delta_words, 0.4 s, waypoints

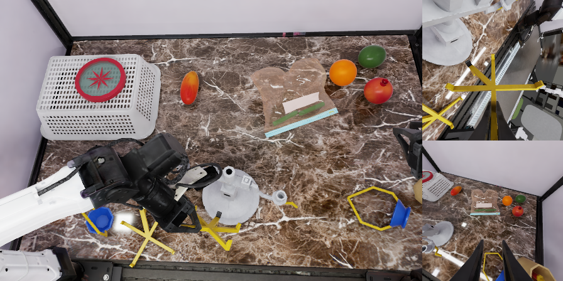R 315 556 258, -24 59 77, 96 0 30, 30. L -82 667 111, 54 77 -34, 53 -62 -58, 8. Camera 850, -7 91 41, 100 7 0

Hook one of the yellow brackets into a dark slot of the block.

R right 0 tipaway 0 L right 15 down 4 away 27 tipaway 2 ccw 2 tipright 1 close 8
